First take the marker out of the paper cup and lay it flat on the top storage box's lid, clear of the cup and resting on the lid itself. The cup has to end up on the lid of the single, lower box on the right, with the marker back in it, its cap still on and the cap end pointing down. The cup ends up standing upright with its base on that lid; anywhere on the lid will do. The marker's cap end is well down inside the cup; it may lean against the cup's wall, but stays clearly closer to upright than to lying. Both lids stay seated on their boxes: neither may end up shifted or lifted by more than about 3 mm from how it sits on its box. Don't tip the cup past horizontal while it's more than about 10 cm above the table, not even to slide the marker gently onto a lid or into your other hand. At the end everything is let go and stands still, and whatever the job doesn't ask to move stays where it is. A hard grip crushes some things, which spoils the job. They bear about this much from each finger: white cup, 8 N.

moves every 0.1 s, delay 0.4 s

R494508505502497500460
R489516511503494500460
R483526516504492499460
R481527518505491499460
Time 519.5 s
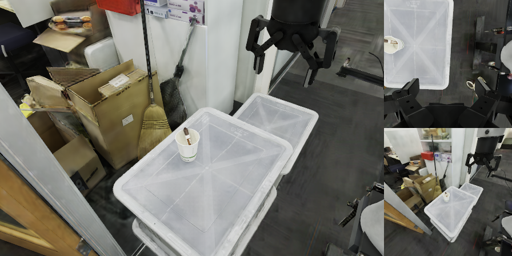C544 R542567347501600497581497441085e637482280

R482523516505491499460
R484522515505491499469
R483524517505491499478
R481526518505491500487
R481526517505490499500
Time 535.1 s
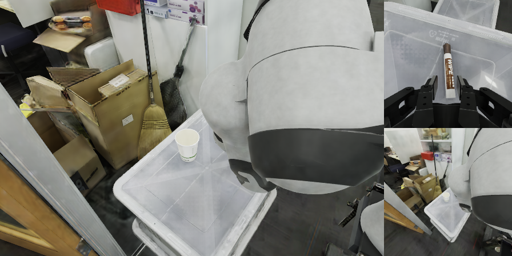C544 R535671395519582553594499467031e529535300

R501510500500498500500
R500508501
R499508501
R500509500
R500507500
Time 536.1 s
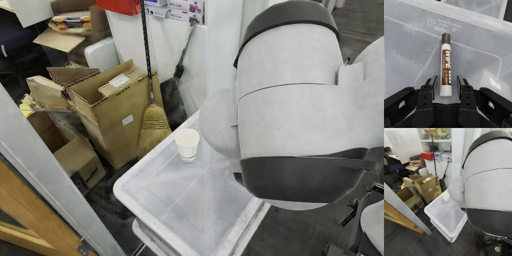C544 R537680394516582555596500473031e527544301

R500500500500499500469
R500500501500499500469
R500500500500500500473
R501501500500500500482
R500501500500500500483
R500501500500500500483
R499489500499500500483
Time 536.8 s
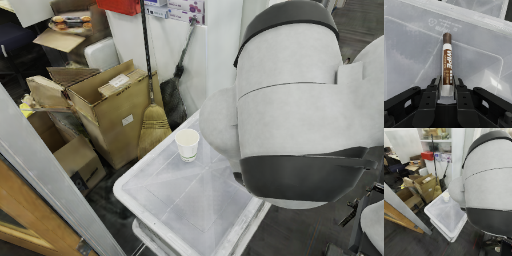C544 R536680394515582555596500474018e527543301

R499477500
R491458500494500502490
R485450500490500503490
R479448500485500504490
R479450502484500503490
R477454499484500504490
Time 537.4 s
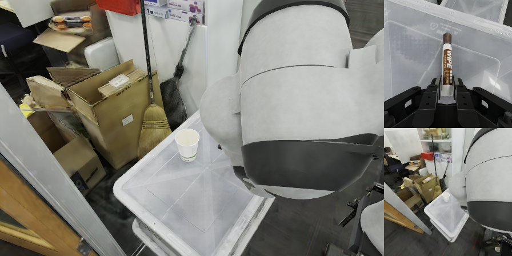C544 R535674394514583554596500474017e529536303

R475455497484499504490
R475458498483499504490
R475460500482500504490
R474469500481500505490
R472476497481500505490
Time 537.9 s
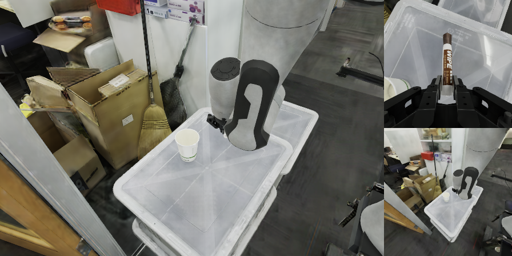C544 R524647394508595531596501473017e550501319

R473485498481500505490
R475488500482499505490
R476495501482499505490
R477500500482500505490
R476502500482500505490
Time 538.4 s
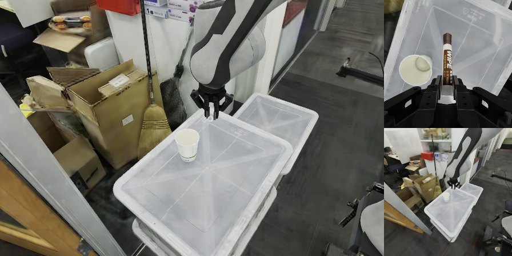C544 R510629393499600498596500473017e569490330

R479502501484500504490
R486501501489500503490
R489501500492500502490
R490501499493500502490
R491501501493500501490
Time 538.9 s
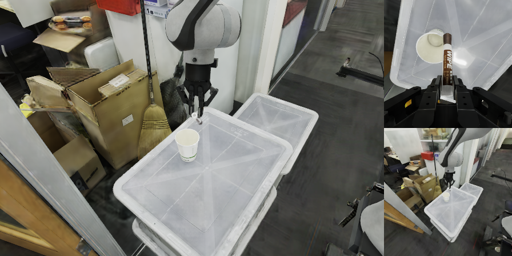C544 R498627392491594466597500474017e567497340

R493502502494500501490
R495501500495500501490
R493500500495500501490
R494501500494500501490
R495501501495500501490
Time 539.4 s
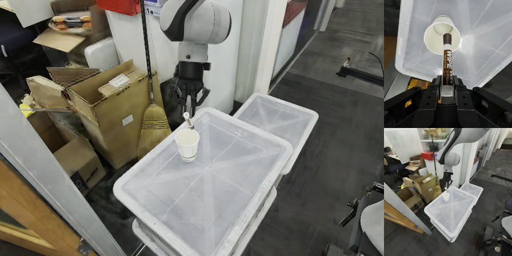C544 R492628392487587453596500474017e565504347

R498501501
hold
hold
hold
R502501501
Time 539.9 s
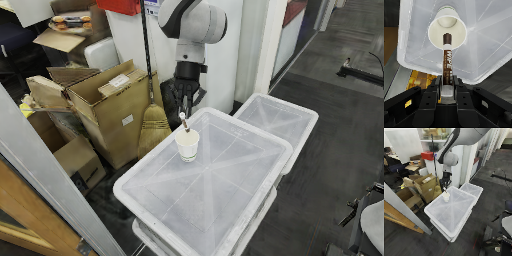C544 R489628392485583446596500474017e564508351

hold
hold
hold
hold
R500513500
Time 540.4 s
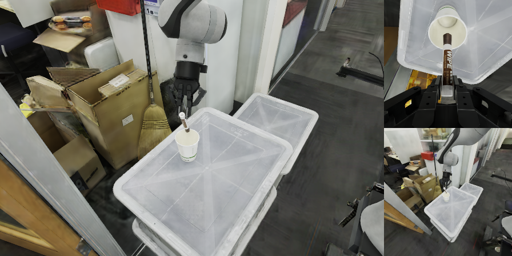C544 R489628392485582445596500474017e563509351

R500526500
R500537500
R498537501
R497530501
R497519501
R498516501
R498515501
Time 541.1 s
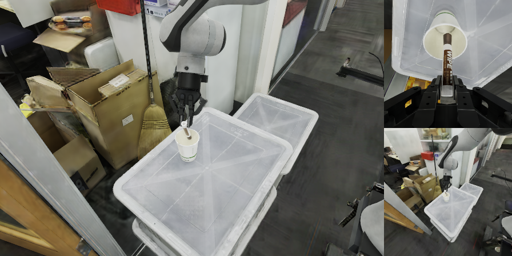C544 R490639392486583445597499474017e561514354

R499516501
R499515500
R498508501
R498505501
R498506500
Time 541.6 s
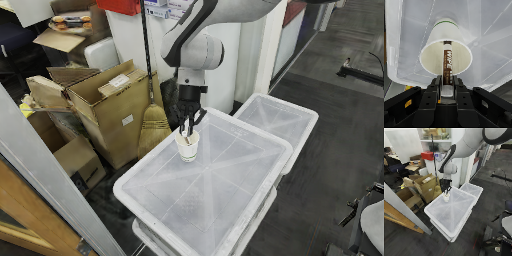C544 R489650392486583446597499474017e559521356

R499508500
R498508500
R498507501
R498505501
R499502501
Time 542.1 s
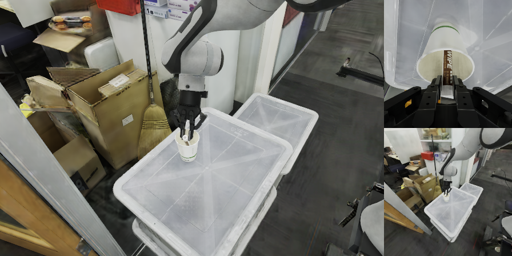C544 R489654392486583446597499474017e558524357

hold
hold
hold
hold
R499500500500500501514
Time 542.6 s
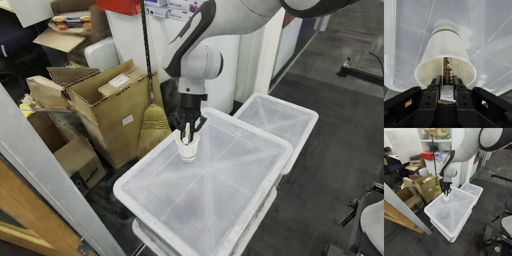C544 R489657392486583446597499474017e557526358

R500500500500500500510
R500500500500500500510
R500499500
R501489503
R502480506
R508473506504501501500
R513475505509502501500
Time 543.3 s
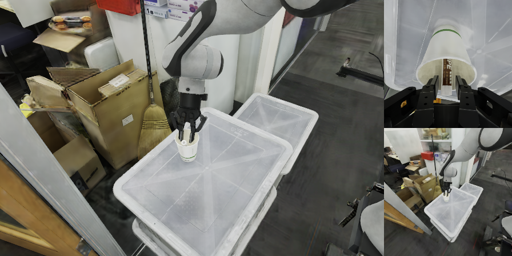C544 R489657392485582445596500474027e558525358

R517487499514504502500
R517496495516505503500
R517502495515504504492
R515501496513503503492
R509498499509503503500
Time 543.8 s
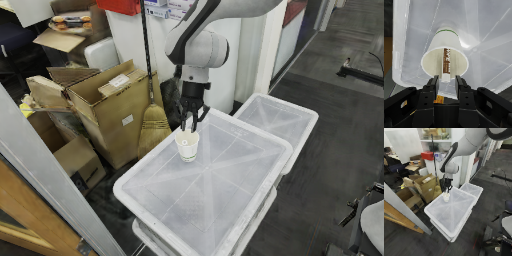C544 R492646396482587453596504472027e561515355

R507498498508503502500
R506500498507502502500
R507499499507502502500
R506499498506502502500
R506499499506501501500
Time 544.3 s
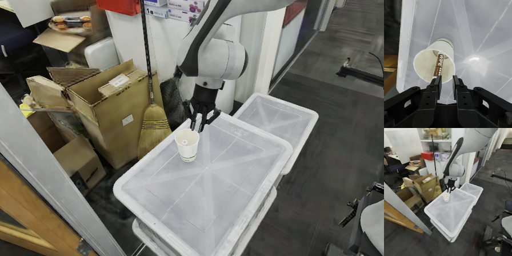C544 R499646394475593475593516468019e565503347

R506499499505501501500
R503499500503501501500
hold
hold
hold
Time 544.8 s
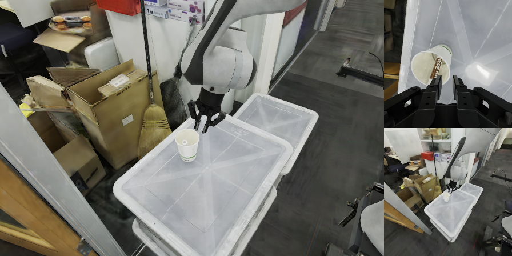C544 R503645394472595488592523467019e567500345

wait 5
R497511498
R496519498
R496518499
R497513501
R497508500
R497511499
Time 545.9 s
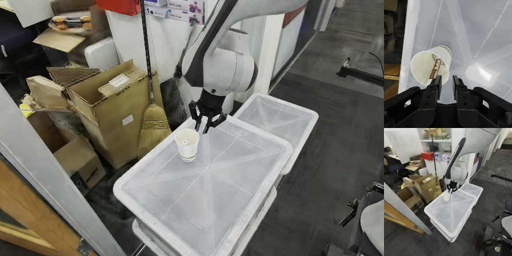C544 R503647393471595489591524467019e567500345

R498511499
R498504501
R498502501
R499505500
R498508499
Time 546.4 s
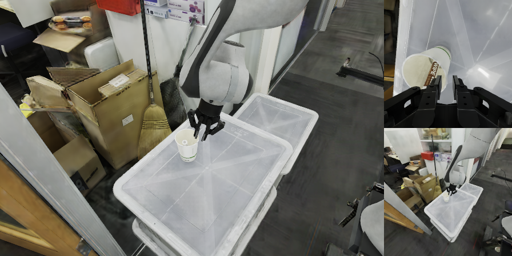C544 R501655392471595489591524467019e564506349

R498509500
R498505501
hold
hold
hold
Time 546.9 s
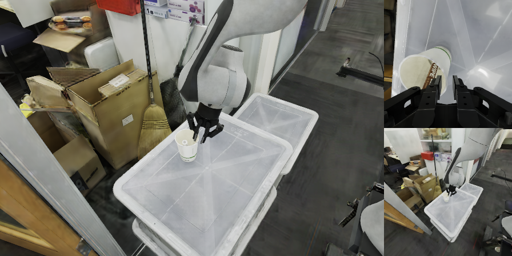C544 R500657392471595489591524467019e563508350

hold
R500500500500500500489
R500500500500500501489
R500500500502500505493
R500500500504500508500
R501501500504500510500
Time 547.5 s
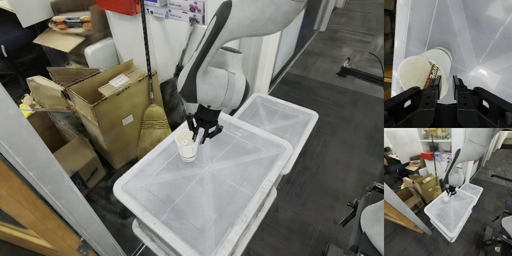C544 R500658392471595489591524467017e563509351

R499501500503500511500
R498499501503500510500
R499498501503500507500
R498490498
R497482497500500499500
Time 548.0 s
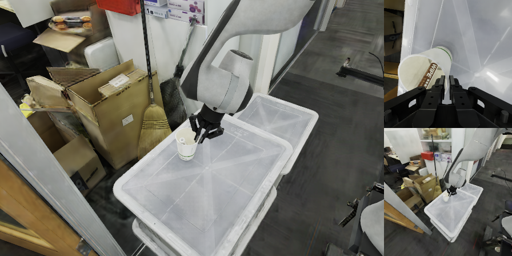C544 R500658392462592493589534468008e569510357

R497468499497500494500e470458455
R496461500496500490500
R495466500496500490500
R499481498497500492500
R506499502498500495500
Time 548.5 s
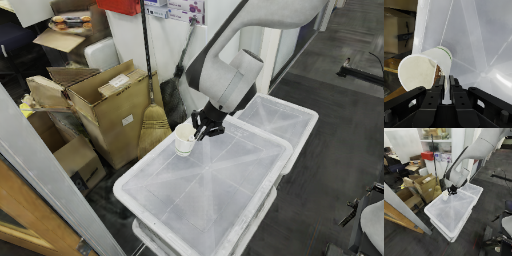C544 R500655393453588496585544469008e581513365

R504499504
R498498499
R499500498
hold
hold
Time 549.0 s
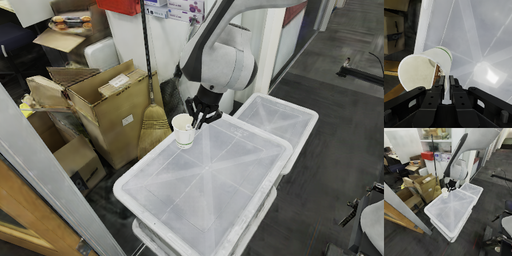C544 R498641393465593492589531468008e570498345

hold
hold
hold
hold
hold
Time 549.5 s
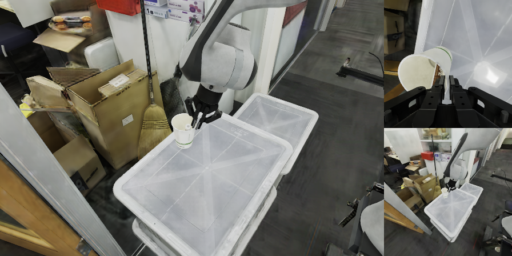C544 R498641393465593492589531468008e571498345

R509500507500503500500
R518500514500506500500
R527500521500507501500
R529500521500507501500
R525500519500507500500
R524500518500507500500
R525500519500508500500
R528500522500508501500
R529500522501507500500
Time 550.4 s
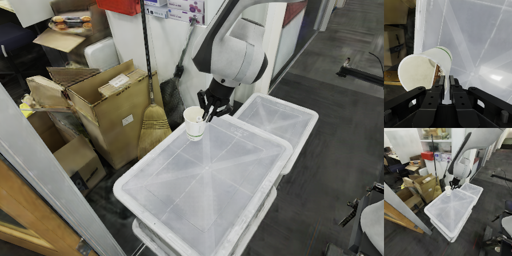C544 R508641401464593495586531458008e574497347

R526500521500507500500
R525500520500508500500
R526501521500508501500
R528501522500508501500
R527502522500507500500
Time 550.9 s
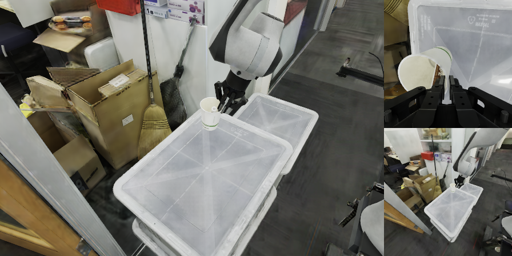C544 R523641414464593501578530445008e580497350

R525501521500507500500
R525501521500508500500
R527502521500508501500
R527502522500508501500
R526502522500507501500
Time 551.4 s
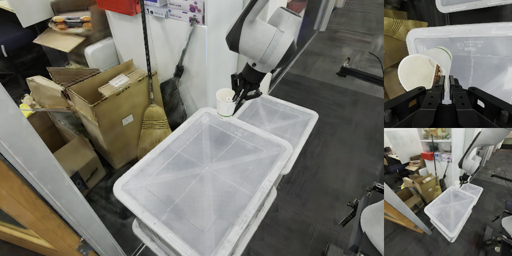C544 R538641425465593506569531434008e584497353

R525501522500507500500
R514501512500504500500
R512502510500504500500
R512502511500505500500
R517502514500505500500
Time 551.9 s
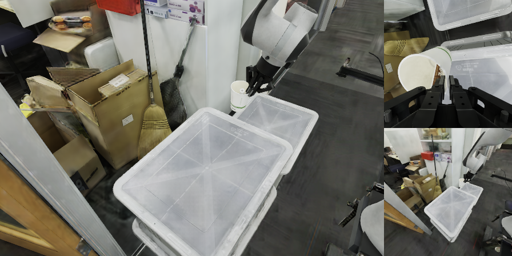C544 R552641437466593512558531425008e588499356

R514502512500503500500
R509501508500502500500
R504501505
R505502504500502500500
R506502504
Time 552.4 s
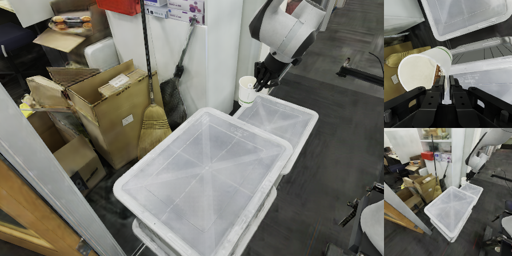C544 R559641443467593515552531420008e590500358

R506501505
R506501505500501501500
R506501505500502501500
R505502504
R501502502
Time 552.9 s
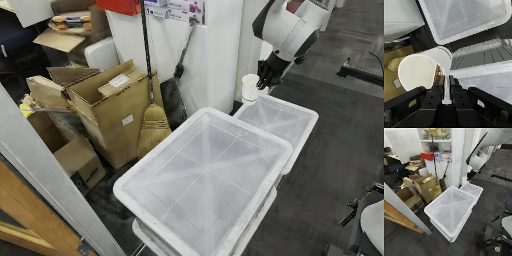C544 R563641446468593516549531419008e591501359

hold
hold
hold
R501512501
R503524501500501500500
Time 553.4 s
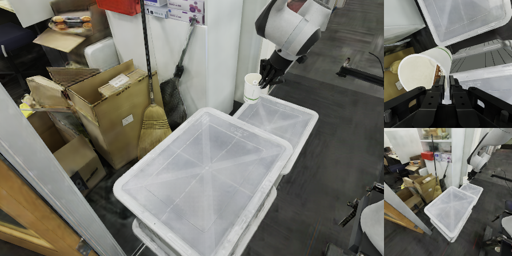C544 R565641448468593516548531418008e592502361

R506535502500502500500
R506536503
R504532504501502500500
R504531503
R504533502501502500500
R505535502
R504520503
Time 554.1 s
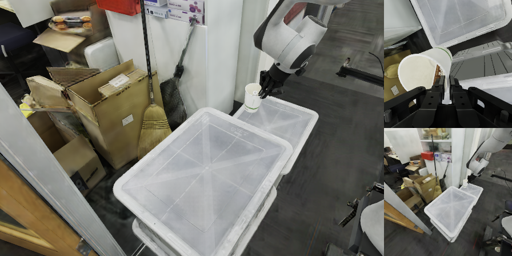C544 R567654448468593516546530417008e592510367

R503520503500501500500
R502524503
R504537502500502500500
R504525501
R503518504
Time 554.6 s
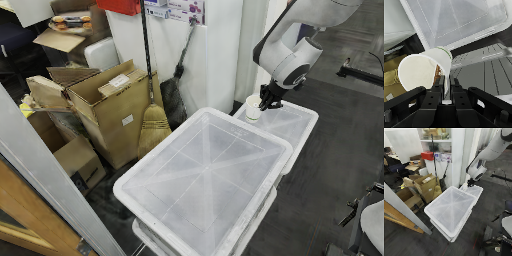C544 R570671448469593517544531416008e595523375

R502521504501501501500
R505537501500502500500
R506527501
R506519503
R507519503501501501500
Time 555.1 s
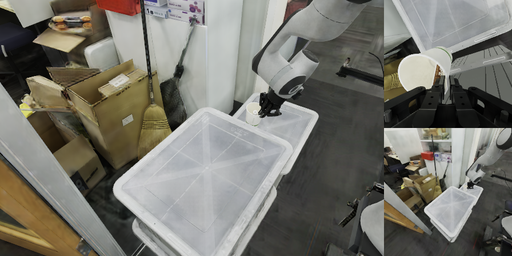C544 R571683450469593518542531415008e597534379

R513534499
R519537498
R520528501501501500500
R520523500
R524523496
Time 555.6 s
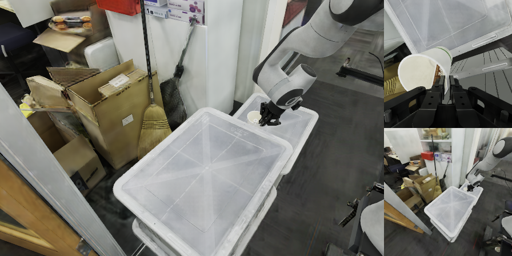C544 R575698449469593519540531414008e600547381

R527522495
R528519496
R527518496
R527518495
R526517495
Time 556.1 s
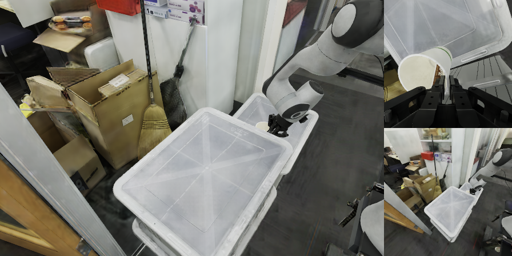C544 R587713447470593519539531413008e607561382

R520516497
R514515498
R507512499
R504510500
R502510501
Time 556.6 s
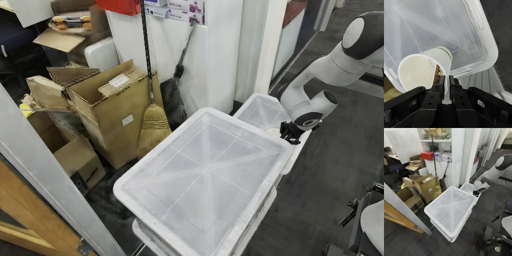C544 R602723444469593520539531413008e616569381

R502510501
R502508500
R501506501
R500506501
R500508500
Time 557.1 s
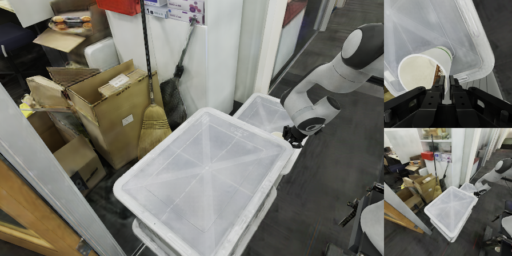C544 R605729444469593520539531413008e617575379

R500508500
R500505501
R500502501
hold
hold
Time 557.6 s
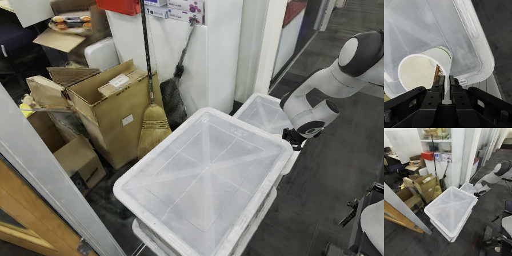C544 R605733444469593520539531413008e616579378

hold
R500500501500500500512
R500500501500500500512
R500500501500500500508
hold
R503491498
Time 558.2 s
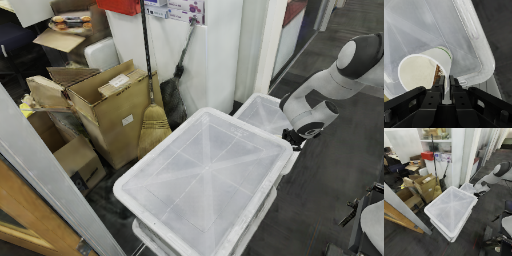C544 R605733444469593520539531413009e616580378

R506482496
R499472498
R490469501
R484479503500500500540
R486488502500500499540
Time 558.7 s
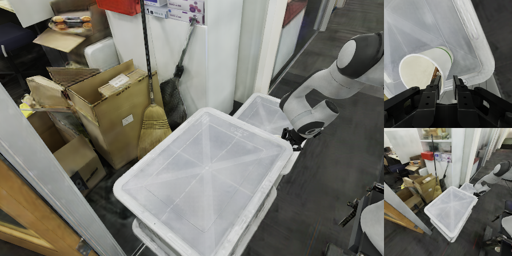C544 R605733444469593520539531413020e616580378

R494497501500501499537
R500498500500501500528
R502499500500500500520
R501499500500500500511
hold
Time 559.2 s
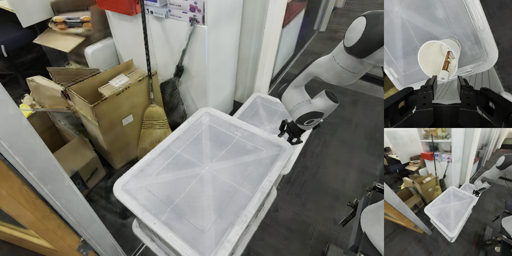C544 R601721445470593520539531413036e616568381

hold
hold
hold
hold
hold
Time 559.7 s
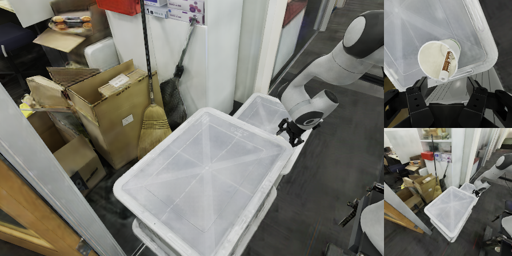C544 R601721445470593520539531413061e616568381

hold
hold
hold
hold
hold
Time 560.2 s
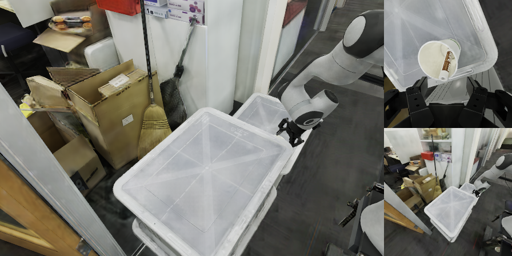C544 R601721445470593520538531413061e616568381

hold
hold
hold
hold
hold
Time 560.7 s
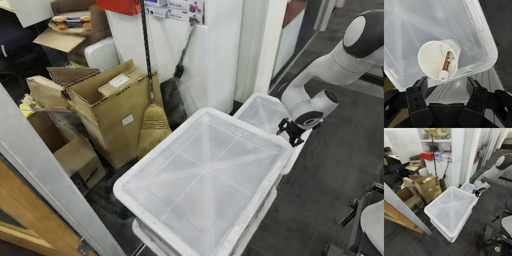C544 R601721445470593520538531413061e616568381

hold
hold
hold
hold
hold
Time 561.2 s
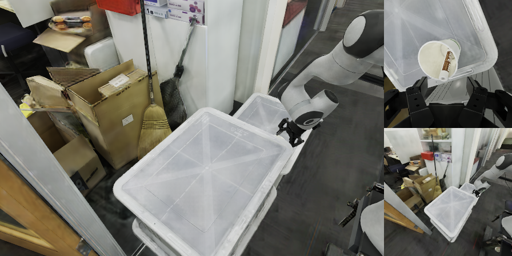C544 R601721445470593520538531413061e616568381

done
